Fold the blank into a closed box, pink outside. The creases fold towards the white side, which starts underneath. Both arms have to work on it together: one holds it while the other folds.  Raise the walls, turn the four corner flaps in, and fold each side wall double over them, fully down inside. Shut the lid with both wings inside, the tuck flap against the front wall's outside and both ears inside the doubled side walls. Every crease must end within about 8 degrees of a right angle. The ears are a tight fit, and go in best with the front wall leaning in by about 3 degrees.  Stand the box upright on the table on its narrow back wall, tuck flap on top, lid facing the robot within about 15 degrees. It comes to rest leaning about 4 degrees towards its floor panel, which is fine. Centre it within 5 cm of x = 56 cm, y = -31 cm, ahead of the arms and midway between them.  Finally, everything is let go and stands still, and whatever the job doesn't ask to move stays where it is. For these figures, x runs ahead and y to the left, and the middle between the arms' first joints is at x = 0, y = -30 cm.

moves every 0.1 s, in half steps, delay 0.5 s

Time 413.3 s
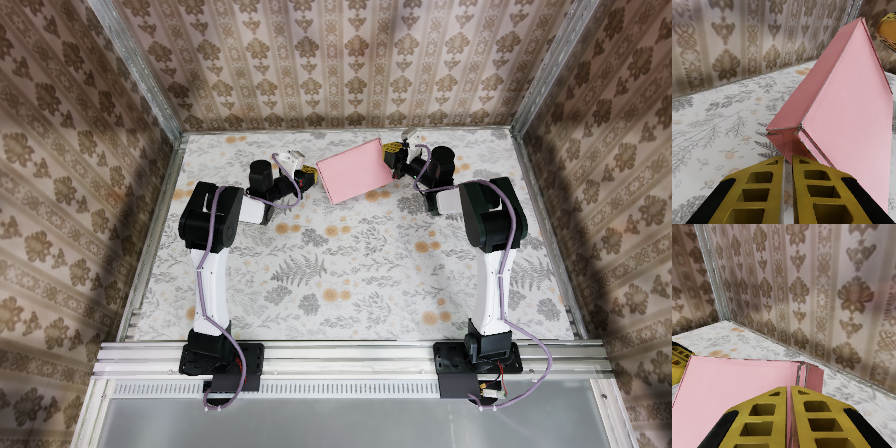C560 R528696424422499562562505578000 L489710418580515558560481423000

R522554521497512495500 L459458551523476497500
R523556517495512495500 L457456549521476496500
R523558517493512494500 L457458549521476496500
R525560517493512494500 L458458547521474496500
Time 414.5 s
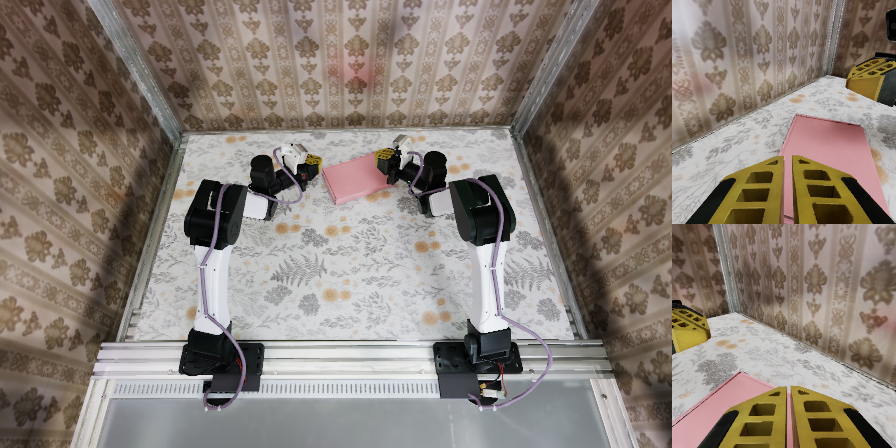C560 R526704425420500560560503580000 L489703423581504559559492420000

R498502498 L500506500
L502504498
L503504496
L503504496
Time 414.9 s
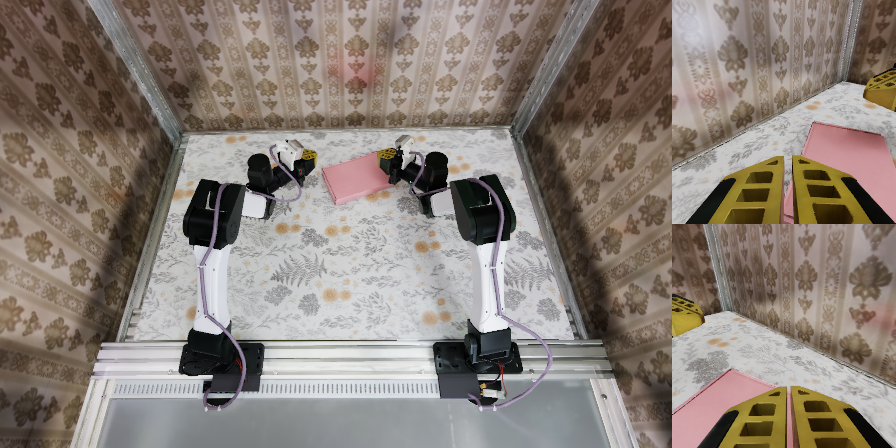C560 R528704427422500562562502578000 L486702426576502564564494424000

L503504496
L503504496
L503504496
L503504496
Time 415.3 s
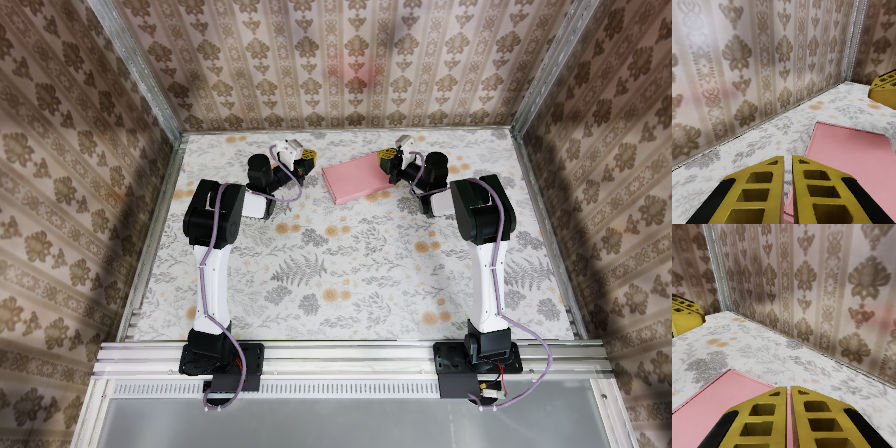C560 R528704427422500562562502578000 L486702426576502565565494424000

L502504498
R519514518494492491500 L500520490492506509500
R538524536488486481500 L497536483488510520500
R554534554483478472500 L497550475482514527500
R563542554478474467500 L494552468480518531500
R554558544473468464500 L491546465481520533500
R545572532466464465500 L491534463483522533500
R521598506462462464500 L498526471485522532500
R502614482460464467500 L506514483490524529500
R490606461462470476500 L508494491496520522500
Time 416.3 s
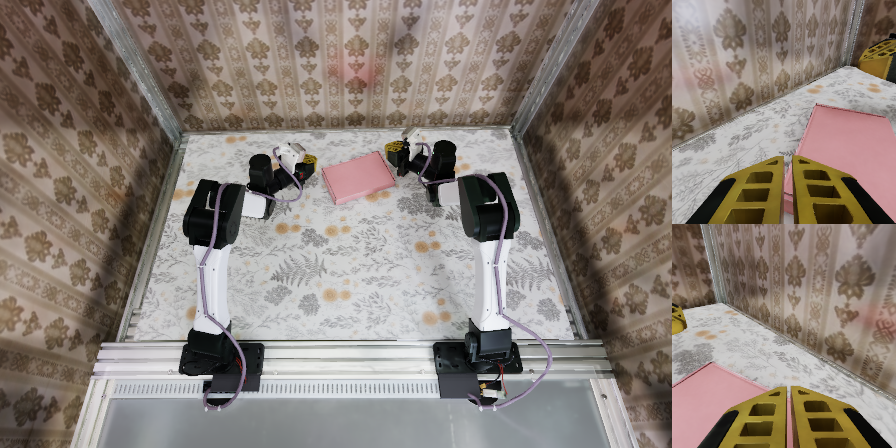C560 R537703437420507559559496581000 L486712424577515562563493423000

R484596456465472481500 L508498491494520517500
R486576460471474484500 L509510487492518517500
R486556471476476487500 L509514487491518514500
R486544469480480490500 L511518488491516513500
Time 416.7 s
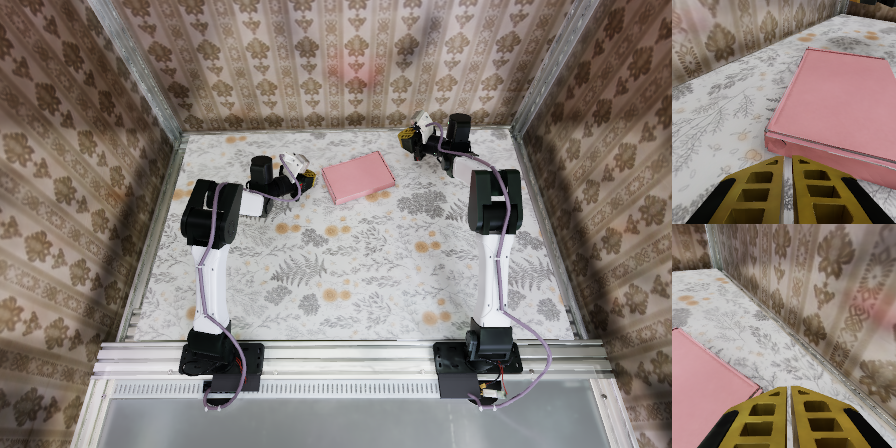C560 R544710447417526549548491587000 L485724421577535553559493420000

R486534467481484494500 L509522486490514508500
R486532467482488496500 L508528483491510506500
R485526472486490499500 L508530483491508502500
R484524476487492502500 L507524487494508501500
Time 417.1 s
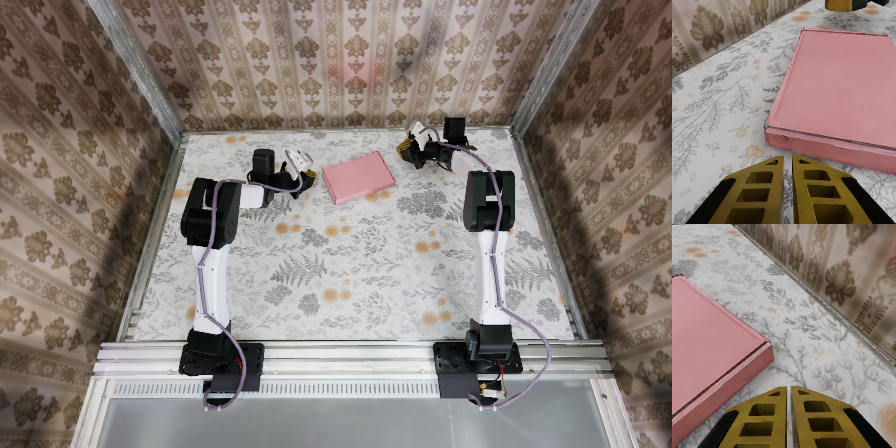C560 R543723445416540538539495592000 L485725422576543549555497417000

R484522480489494502500 L508522489496508499500
R483520484489494502500 L508518491498508500500
R485520485491494502500 L510514492498506500500
R487516485491494502500 L509506494500506498500
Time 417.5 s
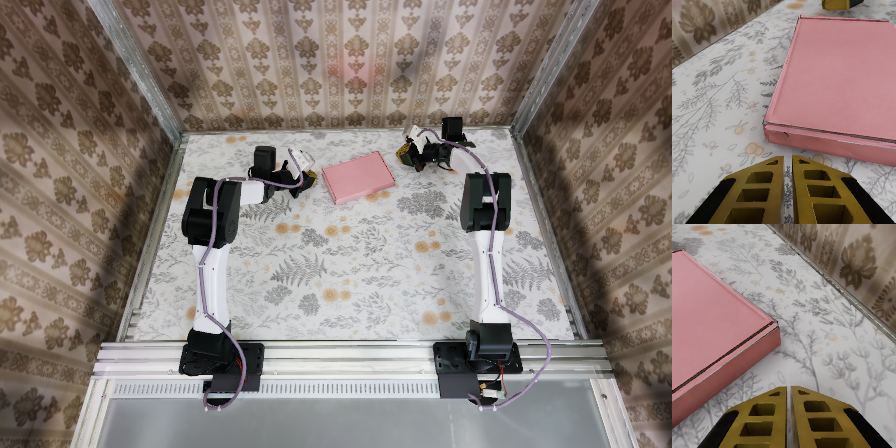C560 R543727444416544533535497594000 L485727421576547546553497415000

R487510485491494502500 L509500496500506498500
R486502487493494503500 L509498496502506498500
R486500487493496503500 L511498496502506498500
R486500487493496503500 L511498496502506498500
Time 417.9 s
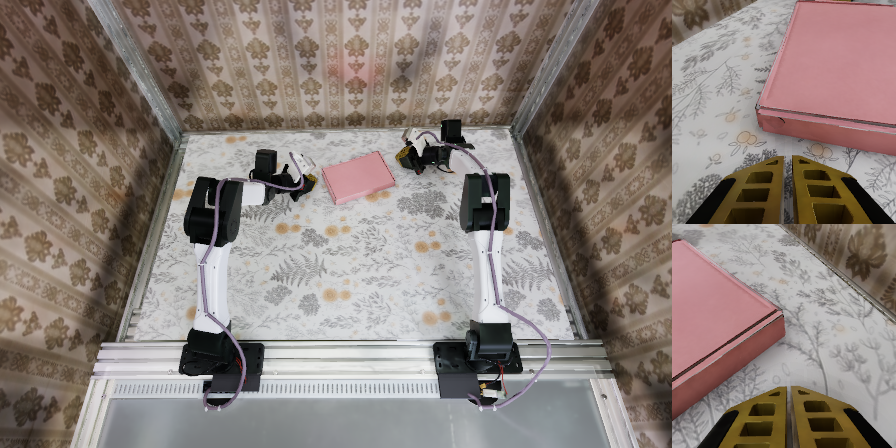C560 R543730443416545532535499594000 L485731421575548544553495415000

R487500485491496502500 L509498496502506498500
R487500485491496502500 L509496496502506498500
R488500487493496503500 L509494498502506498500
R489496492495496503500 L507494497502506498500
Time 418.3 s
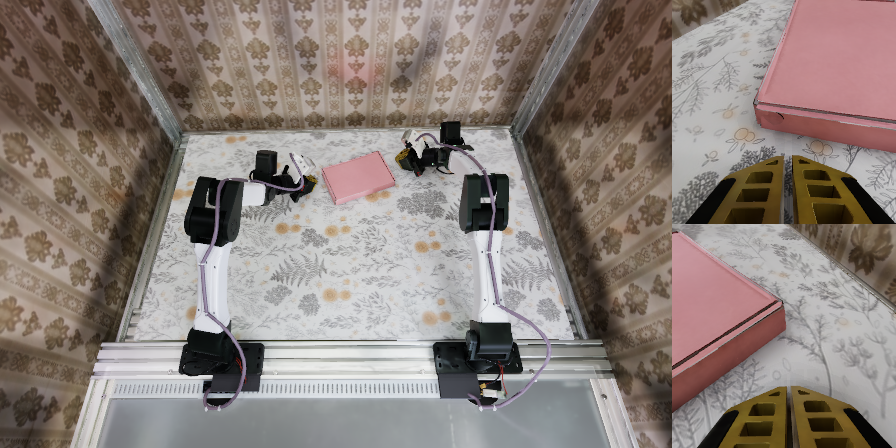C560 R543731443416545532535499594000 L485732421575549544553495415000

R493496494 L507494497
R495496497 L503498496
R498500498
hold
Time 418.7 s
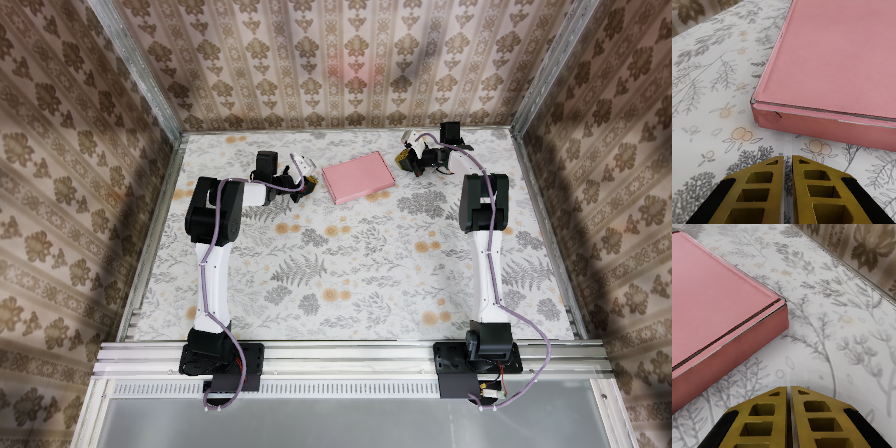C560 R543732442416546530534501594000 L486732420576549544552495415000

hold
hold
hold
hold
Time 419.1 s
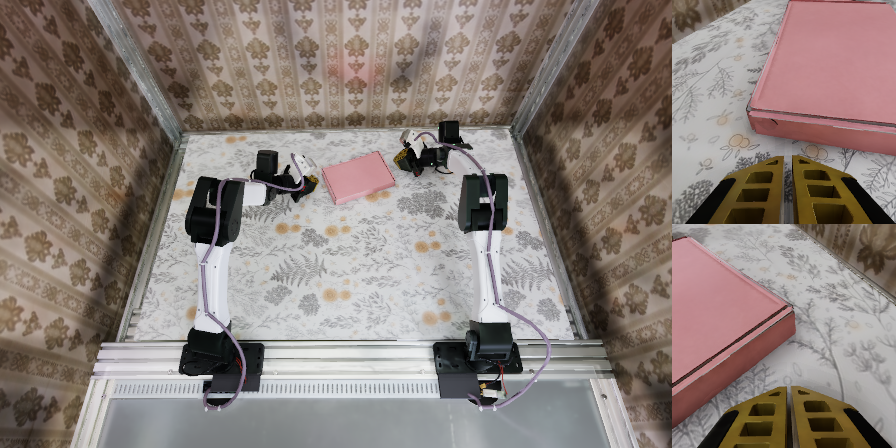C560 R542731442416545529533503594000 L486731420577547543550496414000

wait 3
R488500498 L506502499
R476500495 L513502498
R465500493 L519502498
R455500491 L523504497
R465496493 L518504502
R477496493 L511502506
R485496493496506497500 L506500511498492500500
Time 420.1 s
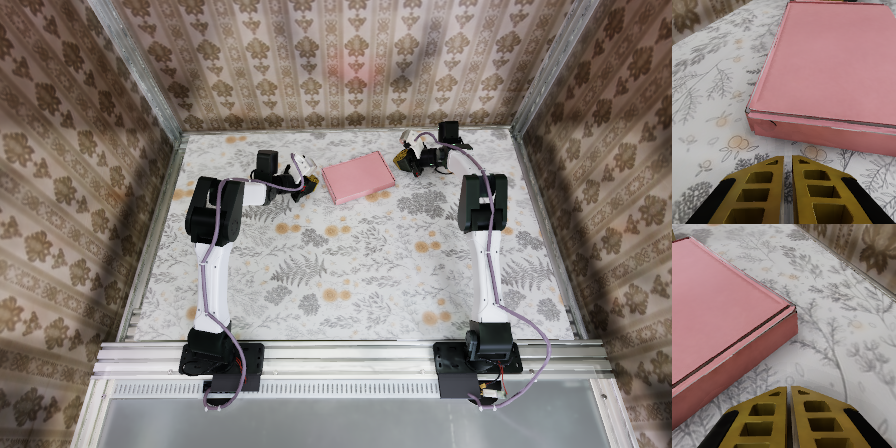C560 R541731442415545528533503594000 L487731420577547542550496413000

R487496491495508495500 L502500511498492500500
R486496491493508494500 L504502511498492500500
R482496488493508494500 L506504511498492502500
R486496491493506494500 L503504513498492502500
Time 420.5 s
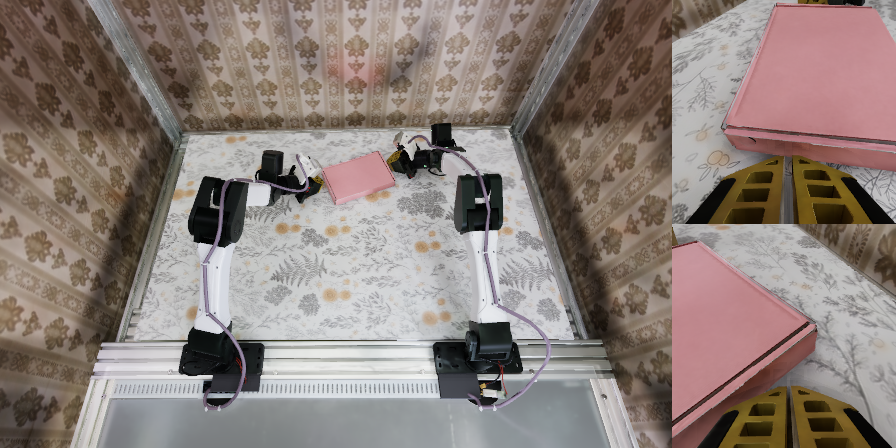C560 R536732441413542527530500595000 L491731419579547540547496412000

R488496489493506494500 L502504511498492502500
R488494489493506494500 L500502508498492502500
R488494489493506494500 L501502506498492502500
R486494489493506494500 L500502512498494502500
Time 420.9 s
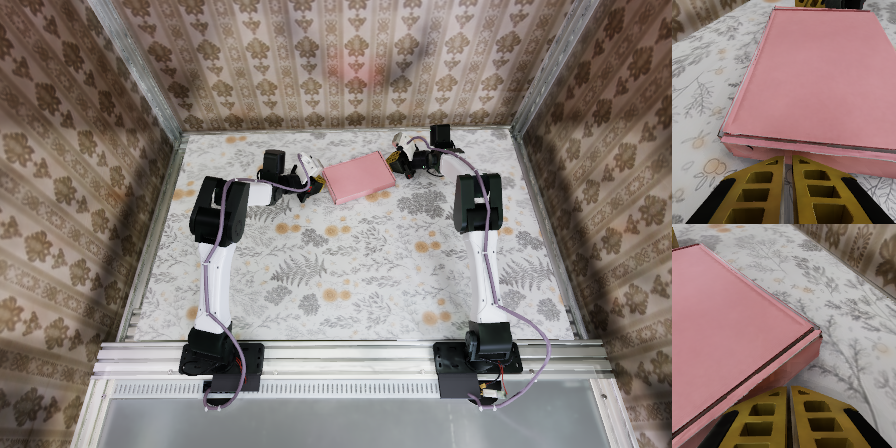C560 R535732441413542527530500595000 L492731419579547540547496412000

R486494489493506494500 L497502516
R484494491493504494500 L494502519498498500500
R481494492 L494502517
R480494490 L492500521498504500500
R478494489498496502500 L492500521498508500500
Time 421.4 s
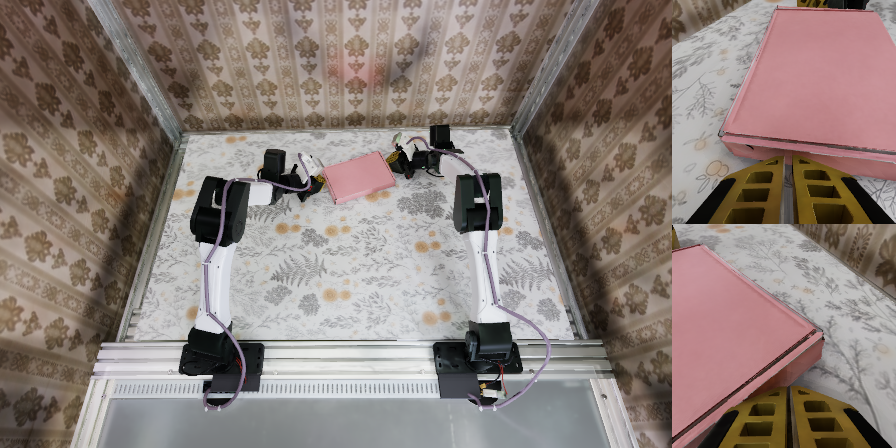C560 R535732441414542528531500595000 L492731420578547541548496412000

R476494487498494502500 L489498522498512500500
R476492487498494502500 L490498518498516500500
R474492487497492504500 L493498515498518498500
R474492487497492504500 L493500513498520498500
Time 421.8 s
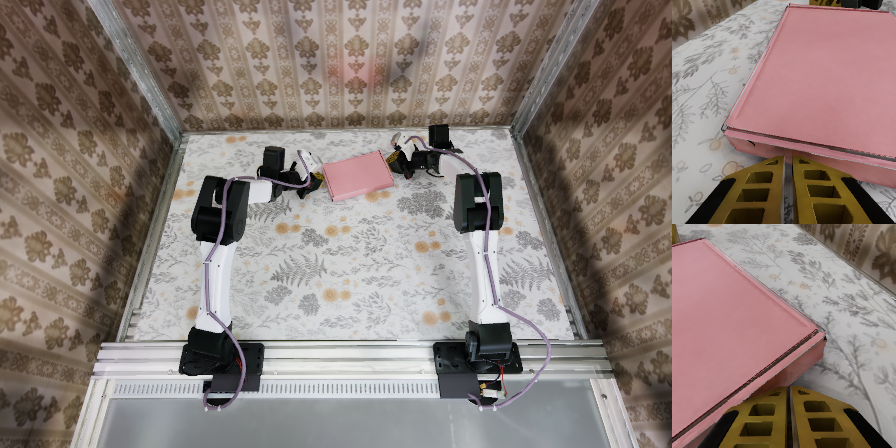C560 R535732441416545530534501594000 L490731424577548542549496413000

R474490487497492504500 L496502509496520497500
R474490487497492504500 L497502505496520497500
R474490489499492504500 L500504498495518497500
R476488489499494504500 L501504494495516497500
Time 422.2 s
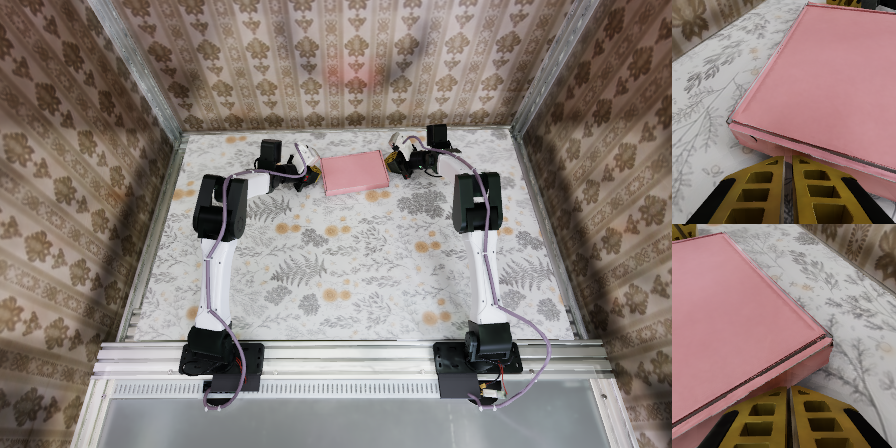C560 R533732440416546530534501594000 L487730431578548540547497412000

R477488491499494504500 L504506493495516497500
R480490490499494504500 L506506489495514497500
R480490490499494504500 L506506489495514495500
R478490489499494504500 L506504491495514495500
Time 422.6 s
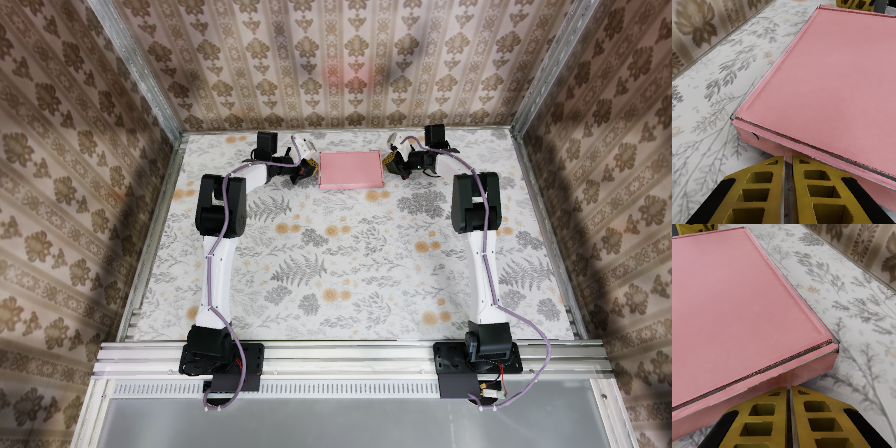C560 R532732440416546529533501594000 L485730435579548537543498410000

R478488489499494504500 L506502491495514495500
R480490490499494504500 L507502487495512495500
R481490492499494504500 L508504481495512495500
R485488493499494504500 L512504480495510495500
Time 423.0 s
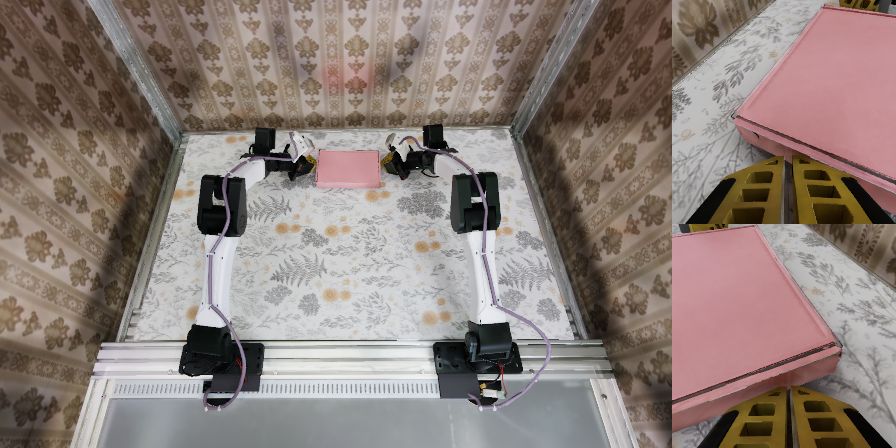C560 R531732439416546528533501595000 L485730437580549535541498409000

R485488493499494504500 L512502480495510495500
R485490493499494504500 L514502482495510495500
R487488493501494504500 L513502484497508495500
R487488495501494504500 L513500488499506496500
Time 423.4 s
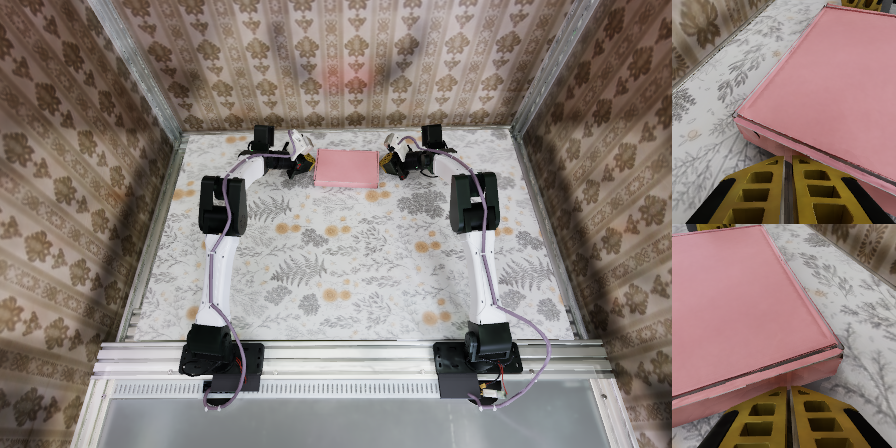C560 R530732439416546528532502595000 L484730438581549533539498408000

R487488495501494504500 L512498490499506496500
R487488495501494504500 L510500492
R488490498504496503500 L510500492
R488490498504496503500 L509500494
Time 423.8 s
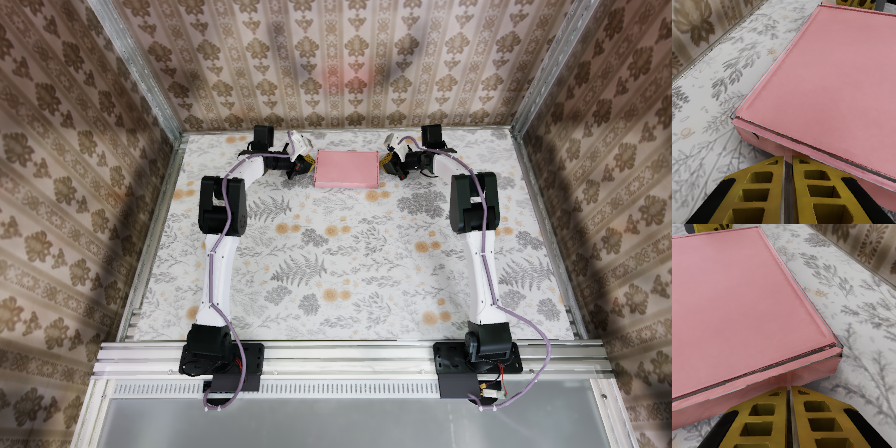C560 R530732439416546528532502595000 L484731437582549531537496407000

R490490500504496503500 L511500496
R490490500504496503500 L509500496
R490490500504496503500 L509500496
R492490500505496503500 L509500496
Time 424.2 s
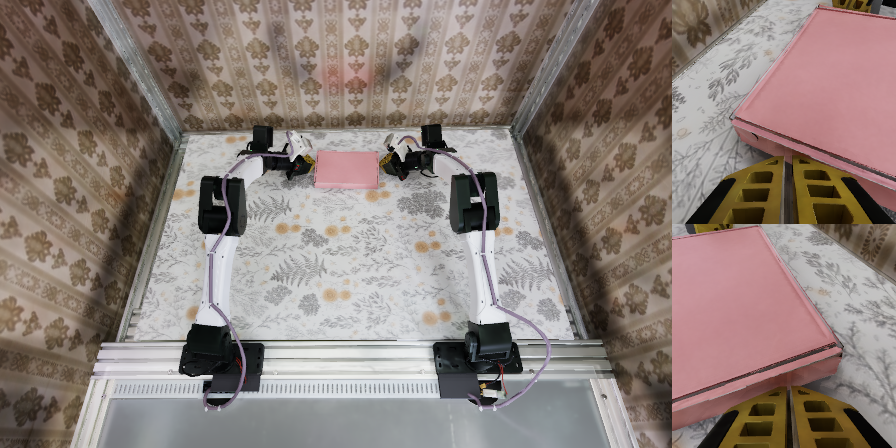C560 R530732438416547527532504595000 L484730436583548530536495407000

R492490500505496503500 L509500496
R492492500 L509500496
R492492500 L509500496
R492492500 L509500496
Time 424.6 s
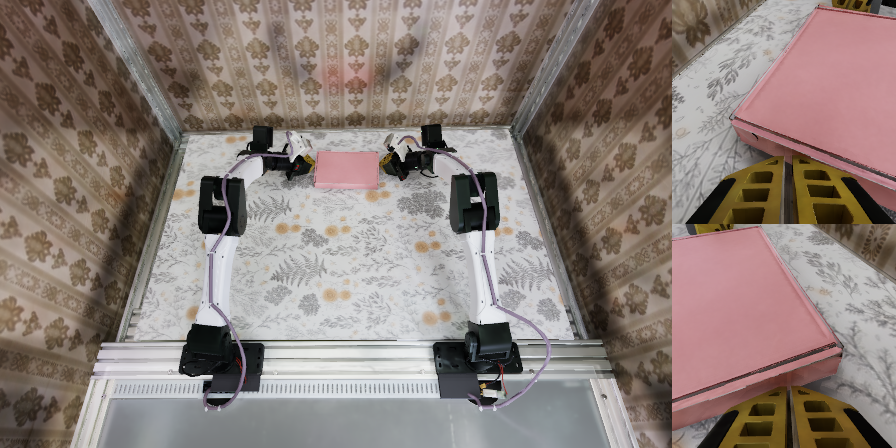C560 R530732438416547526532504595000 L484730436583548530536495407000

R491492502 L509500496
R491492502 L509500496
R492492500 L509500496
R491490502 L509504498
R491492502 L509506498
R491492502 L509510498
R491492502 L509510498
R491492502 L509508498
R491490502 L509508498
R491490502 L508508500
R491492502 L508508500
R489492502 L511508498
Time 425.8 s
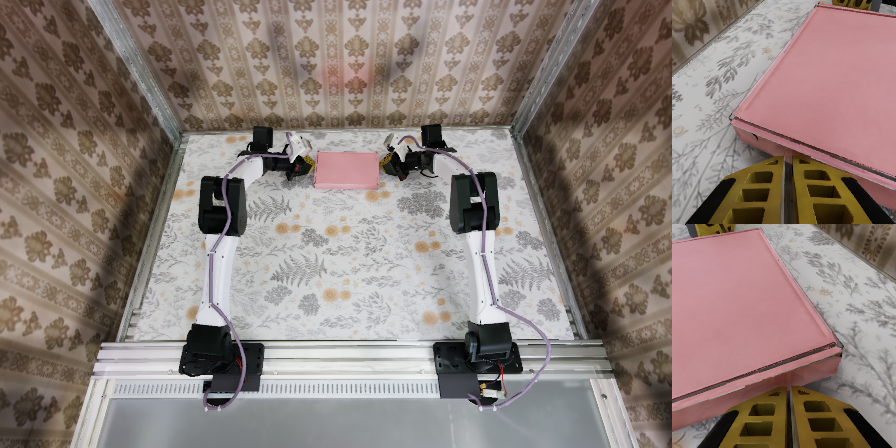C560 R530732438415546526532504595000 L484731436583548529536495407000

R487492502 L513506498
R485490503 L516506499
R481492502 L518506500
R481492502505498503500 L520506500
R477492502 L523504498
R479492502 L523504498
R479492502 L522504500
R479492502506498501500 L523504498
R479492502506498501500 L523504498
R479488502506498501500 L521500498
R480482500506498501500 L521496496
R478478500505498503500 L521492496
R478474498505496503500 L522488494
R478468496506498501500 L522482492
R479464494506496501500 L522476490
R479458492506496501500 L523470488
R478452489506496501500 L521466486
R478450487506498501500 L522460484
R478450485506498501500 L522456480
R479454483 L522450480
R478460485 L522444480
R480474486 L523442486
R482484488 L525442489
R484492491 L524442493506500499500
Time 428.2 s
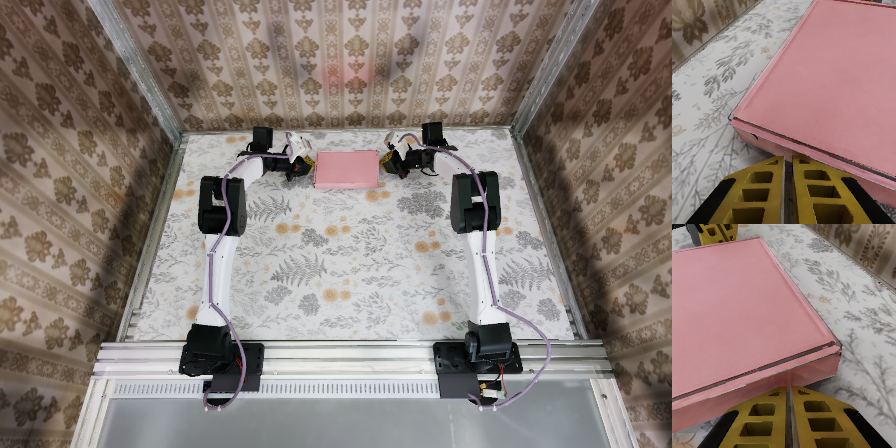C560 R530728438415546527532504595000 L483731435583548529536494407000

R484496491 L524442493506500499500
R484496491 L524442495506500499500
R484496491 L525440497506500499500
R484496491 L525440497508500500500
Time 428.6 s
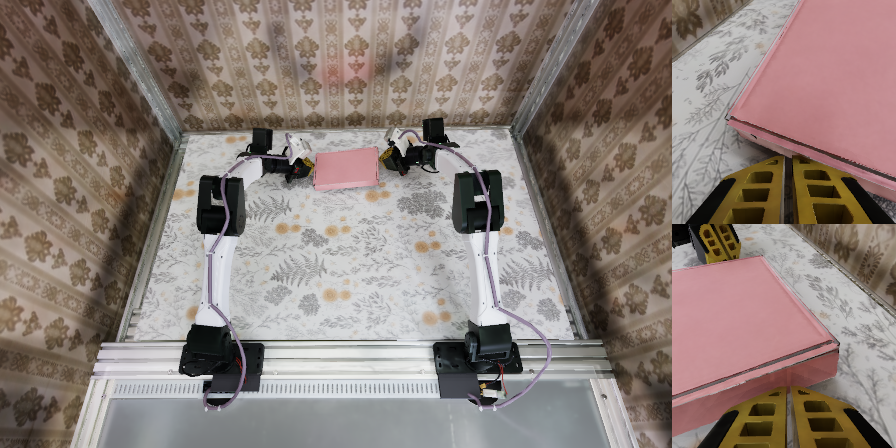C560 R529723437415545527531502595000 L483731434583549528536493407000

R484496491 L525440497508500500500
R486496491 L525440497506500499500
R484496491 L525440497506500499500
R484496491 L525440497506500499500
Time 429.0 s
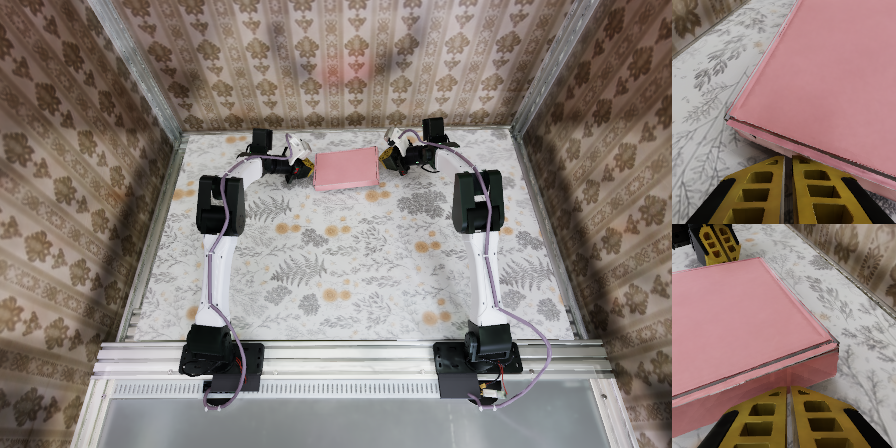C560 R529723437415545527531502595000 L483731433583549528536492407000

R484496491 L525440497508500500500
R484496491 L525440497508500500500
R500500500 L500500500500500500500
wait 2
L502496500
L502496500
L504496501
R499512496 L505492497502500498500
R499518494 L507488493
R500528492 L510484492506500499500
R498536489 L511480488507500497500
R498540481 L512476482506500499500
R498540477 L511468478
R497536473 L511468474
R497522477 L513468474
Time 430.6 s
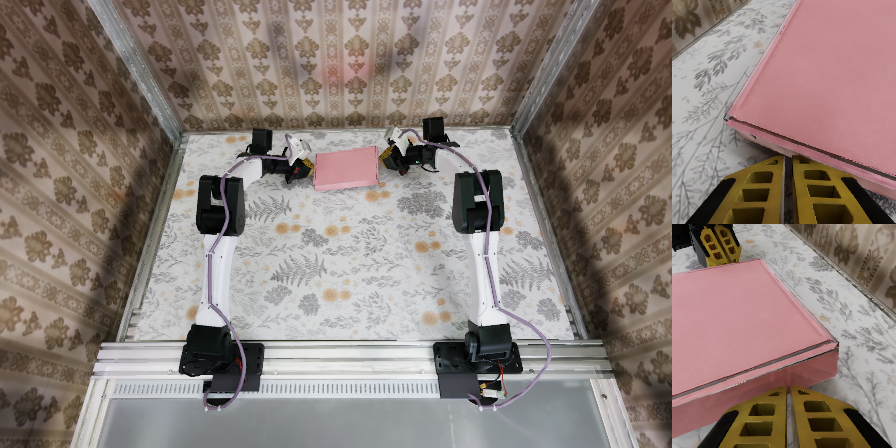C560 R529723437415545527531502595000 L483732433583548528536493407000

R495500473508500500500 L515468464
R497492463508502500500 L515468454
R497492453508502500500 L517468446
R499494453508502500500 L517468448
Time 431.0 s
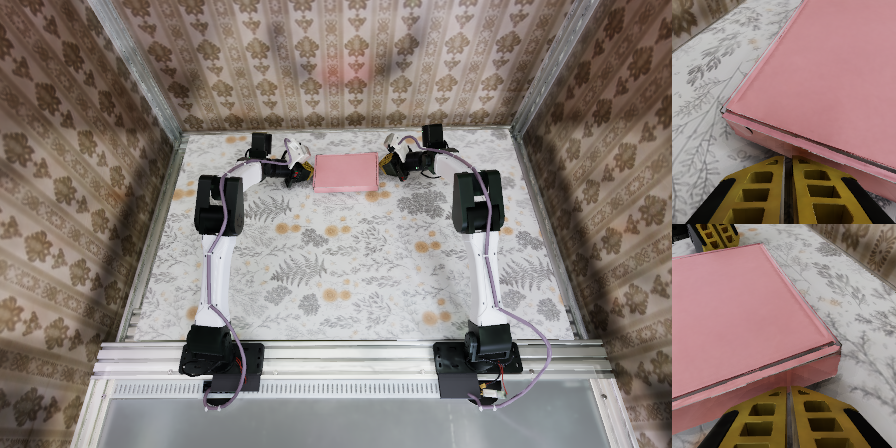C560 R529731433415546525531506595000 L483733430584547528535493407000

R501492447508502500500 L518468442506498501500
R500492441508502500500 L519468437506498501500
R501492433506502499500 L518468430508496502500
R501492433508504500500 L518468430508496502500
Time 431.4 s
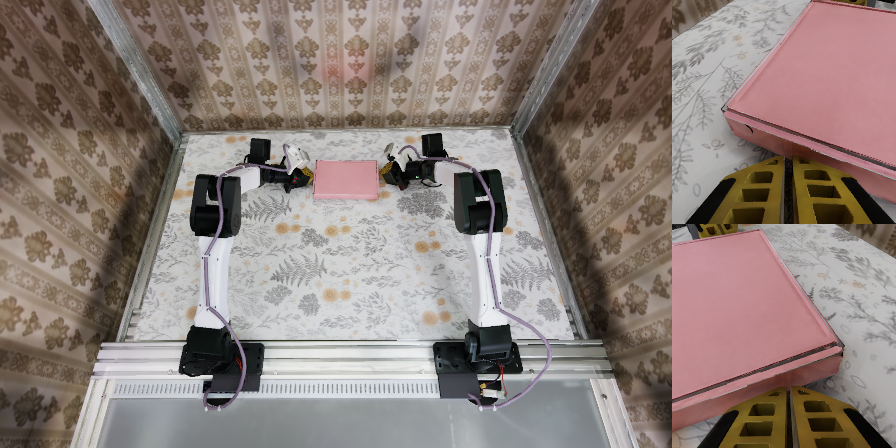C560 R529732426415546525530506595000 L483733423584547527535492406000

R501492435508504500500 L517468436508496502500
R500492439508504500500 L516468442510496502500
R499492443508502500500 L515470444510494502500
R499492447508502500500 L515470448510494502500
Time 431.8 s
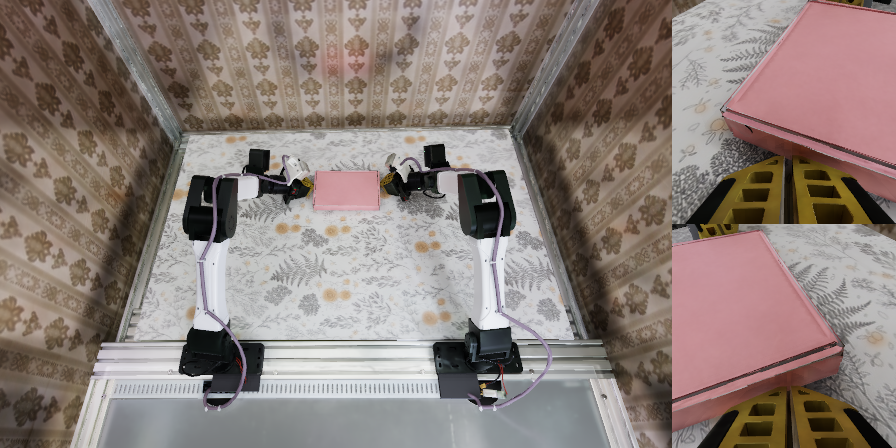C560 R530732416414546524530506595000 L483733412584547526533491406000

R500492461508502500500 L513468464510494502500
R498492469508502500500 L513470474508494502500
R495492473508502500500 L511470478508494502500
R497492477508502500500 L511470484508496502500
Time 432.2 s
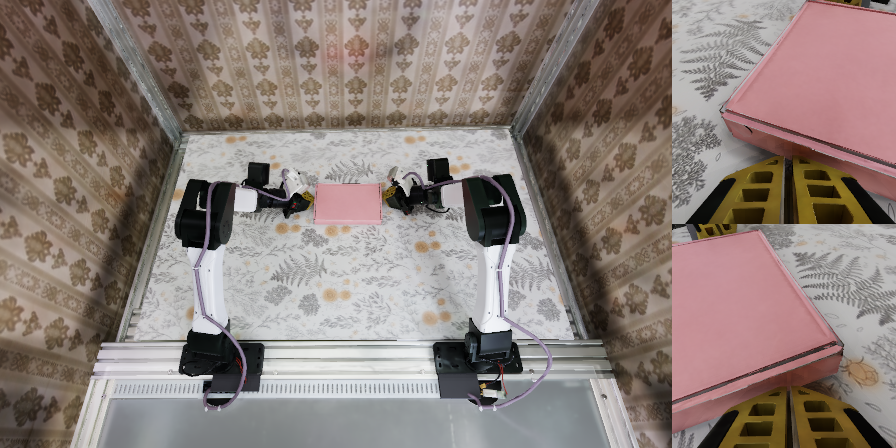C560 R530732404415546525530506595000 L484733400584547525533492406000

R496494479506502501500 L511470484508496502500
R496494481506500501500 L511472486508496500500
R496494479506500501500 L510472482508496500500
R496494479 L511472486508496502500
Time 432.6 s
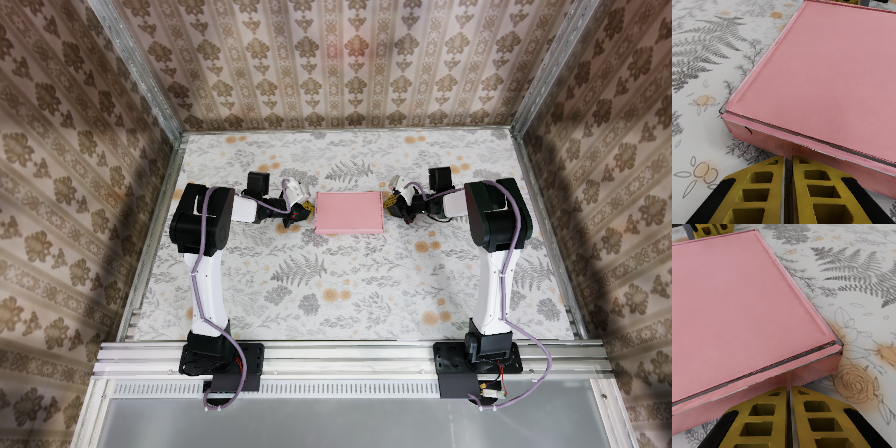C560 R531732398415546525531505595000 L484733394584547526534492406000

R496496481 L511474488506496501500
R495498483 L510476490506496501500
R495500483 L510478490506496501500
R496502481 L508480489506496501500
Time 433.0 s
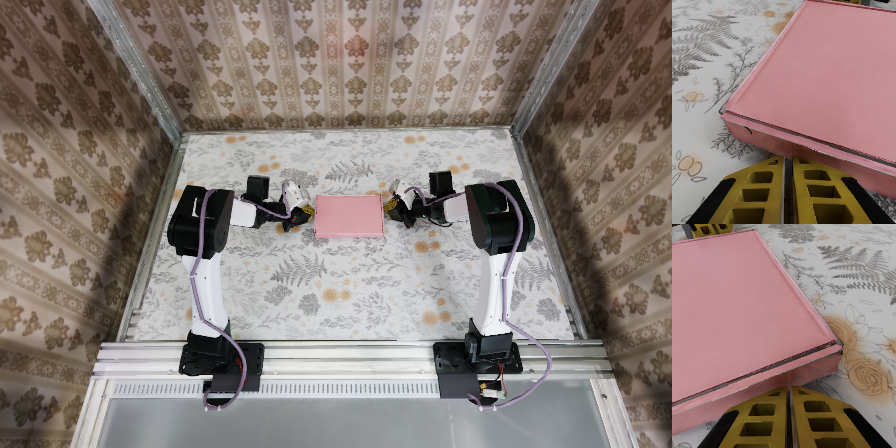C560 R531732395415546526531504595000 L484733391584547526534493406000

R497502483 L510480492506496501500
R497502485 L509480494506496501500
R497502485 L509480494
R497502485 L509480494
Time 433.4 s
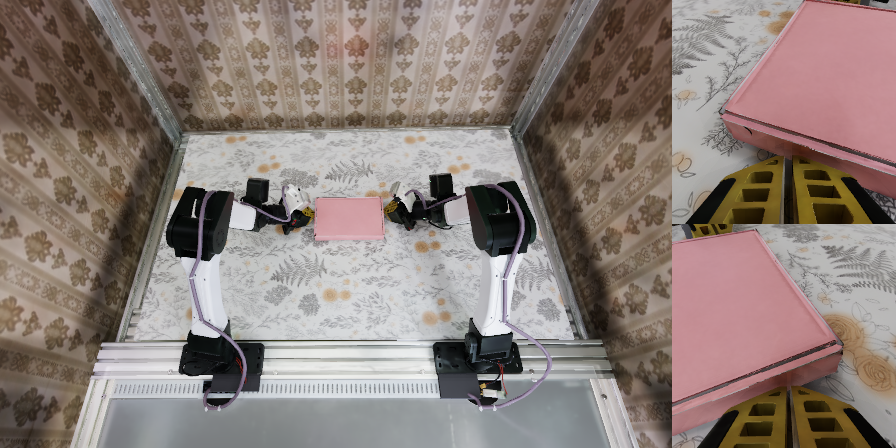C560 R531732394415546527531503595000 L484733389584547527534493406000

R497502485 L509480494
R497502487 L509480496
R497502487 L509480496
R497502485 L509480496
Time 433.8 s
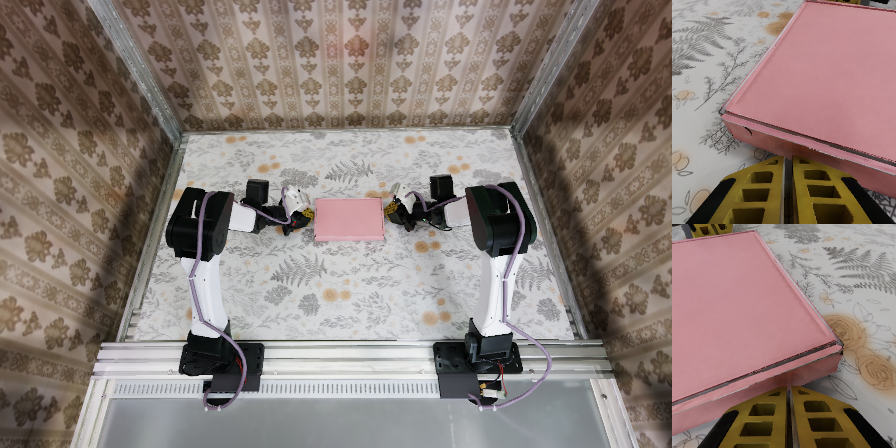C560 R531732394415545527531502595000 L484733389584547527534494406000

R497502485 L509480496
R497502485 L509480496
R497502487 L509480496
R497502487 L509480496
R497502487 L509480494
R501502486 L505478495
R505502487 L501478494
R509502486 L497476495
R511502486 L495476495
R517500485 L489472494
R521498486 L485470495
R521498486 L485468495
R527496489 L482466498
R533494490 L477462502504496501500
R532494492 L477462503506496501500
R533494497 L478462506506496499500
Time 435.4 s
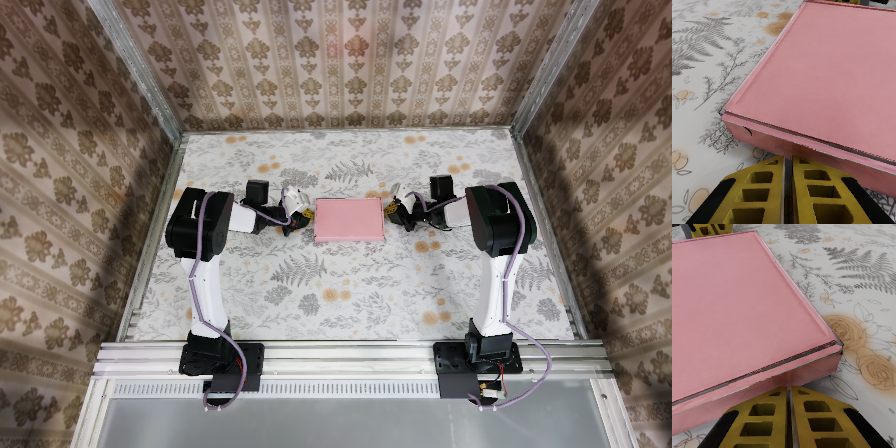C560 R531732393415545526530502595000 L484733388584547527534493406000

R533498500502506498500 L480462510508494500500
R534500503503508496500 L479462512510492500500
R534500503503508496500 L479462514510492500500
R534500503503508496500 L479462514510492500500
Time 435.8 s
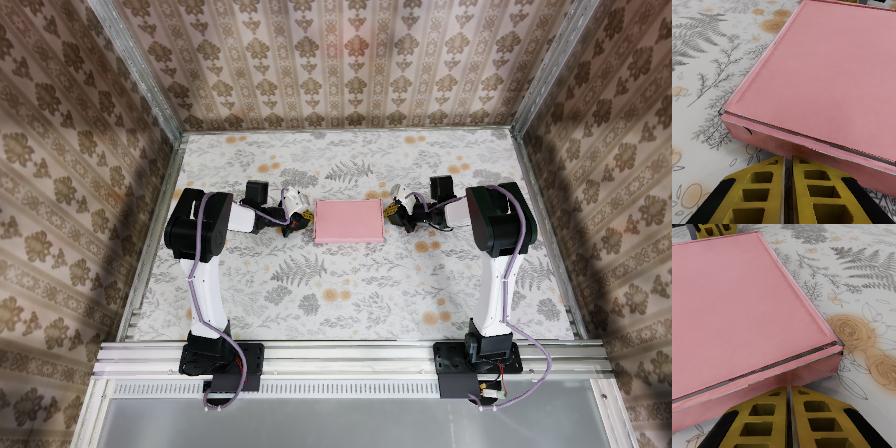C560 R531731391414545524528503596000 L484733387584548525533492406000

R533502507503510496500 L480466516510492502500
R529504510501510496500 L481480514507492504500
R524508511501510494500 L482498511501492504500
R522506513501508494500 L482512509499492506500
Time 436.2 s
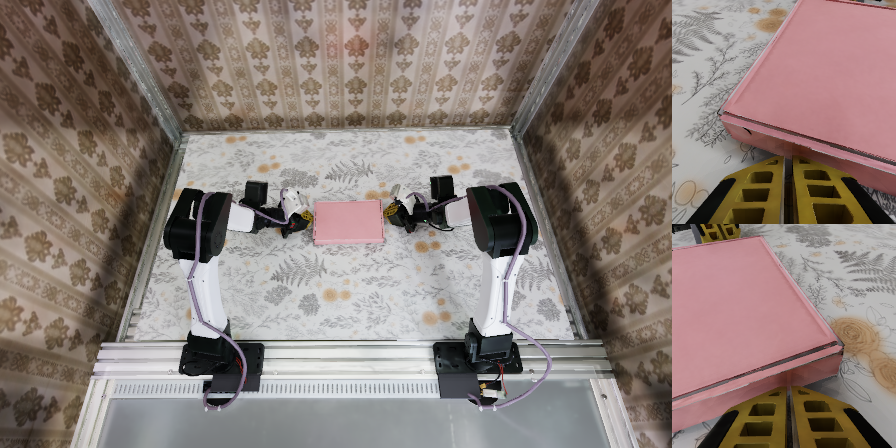C560 R530731391413544523527504596000 L484732386585547524532491406000

R516506511501508494500 L484514507497492505500
R510506510501506494500 L489512506499494506500
R507506507501504496500 L493512505499494504500
R505506505 L493510505499496504500
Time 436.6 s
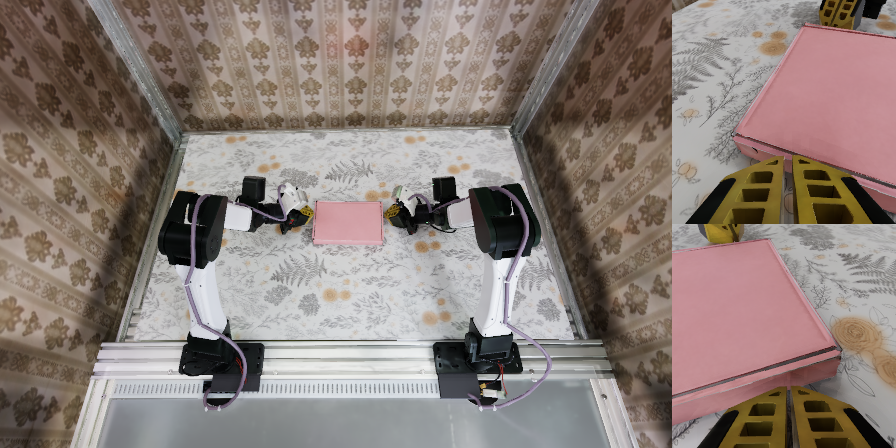C560 R532730390413543523527503596000 L484726387586544526531495405000

R504504503 L495508505
R502502502 L497504505
L499504504
L501502504
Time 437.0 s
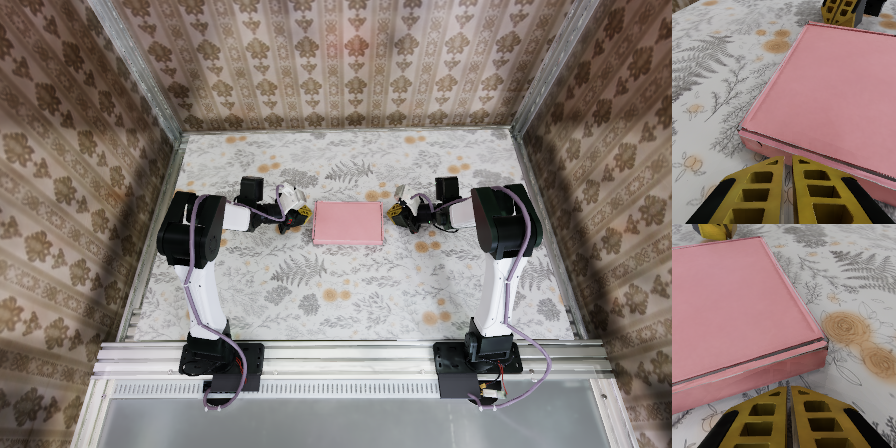C560 R533730391414544525529503596000 L483727387585545527533495406000

L502502502
hold
R498502502 L500510510
R497504505 L498520518
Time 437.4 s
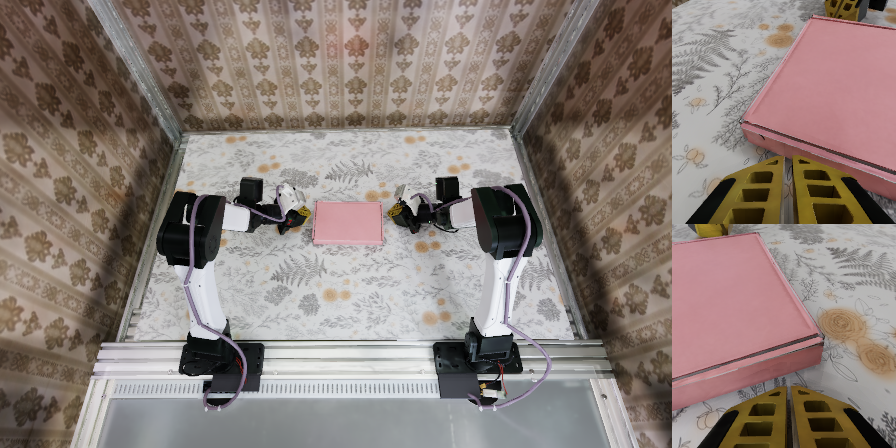C560 R534731391414545526530502595000 L482728387584546528534495406000

R496506507 L497528526
R496508509500498500500 L496534530
R496508509 L500522522
R496508509 L503508517
R496508507 L504500511
R496510507 L504498511
